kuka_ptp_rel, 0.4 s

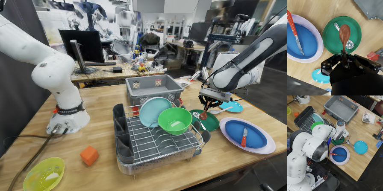R joints 7 38 -4 -116 -1 158 56, 603 24 74, 5 -5 -100, 78 62 1, 10. Camera 170 565 528, 81 -24 -54, -27 -96 2

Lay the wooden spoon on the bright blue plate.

PTP_REL {A1 0.10, A2 0.22, A3 -0.08, A4 0.17, A5 0.14, A6 0.00, A7 -0.10}
GRIP(0.0)
